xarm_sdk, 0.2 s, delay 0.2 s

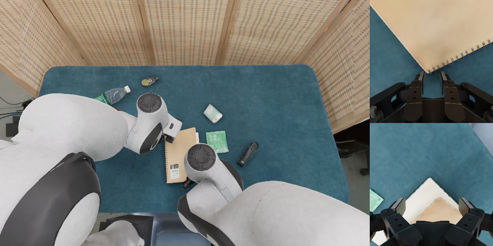R 258 -25 65, 1 -2 -100, -80 60 -2, 85. L 421 131 38, 4 0 -100, -94 34 -4, 24. Camera 150 15 867, 37 2 -93, 7 -100 0
right.set_servo_cartesian([258.2, -24.8, 65.2, -178.9, -0.6, -127.2])
right.set_gripper_position(847)
left.set_servo_cartesian([421.3, 131.4, 37.5, -177.8, 0.7, -110.1])
left.set_gripper_position(241)

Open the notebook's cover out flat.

right.set_servo_cartesian([252.3, 11.5, 89.9, -179.6, 0.2, -126.7])
right.set_gripper_position(846)
left.set_servo_cartesian([422.7, 132.1, 32.3, -177.8, 0.7, -110.3])
